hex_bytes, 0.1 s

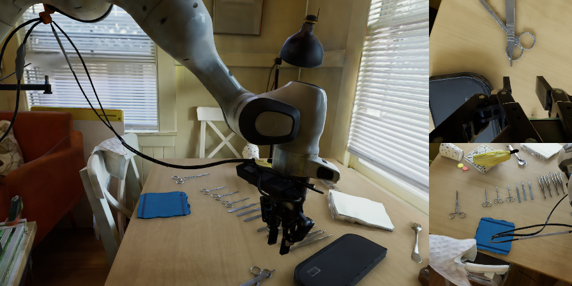R 154 369 507, -8 99 -7, -50 2 87, 30. Camera 432, 1 27 96, 100 -3 0

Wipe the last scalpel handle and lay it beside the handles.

8A57E580C8047DF7FEA35
